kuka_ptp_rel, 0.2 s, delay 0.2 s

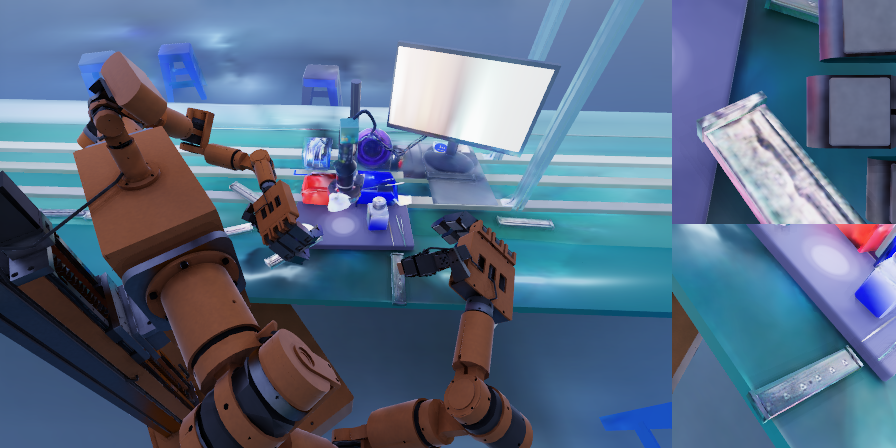R joints 117 -73 -56 -111 71 81 -1, 408 -306 264, -46 54 -70, -78 12 61, 114, tips -129 -32 146, -226 -161 109, -203 -194 106, -176 -220 93. L joints -126 -56 -27 103 -128 -49 -57, 296 53 59, 56 3 -83, 42 -87 25, 23, tips -133 62 127, -140 111 121, -91 113 118, -69 138 108. Camera 9 -557 845, 40 56 -72, 82 -58 0

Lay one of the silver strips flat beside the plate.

L: PTP_REL {A1 -0.55, A2 -6.08, A3 5.49, A4 -2.64, A5 9.40, A6 15.71, A7 -7.80}
L: GRIP(21.2)
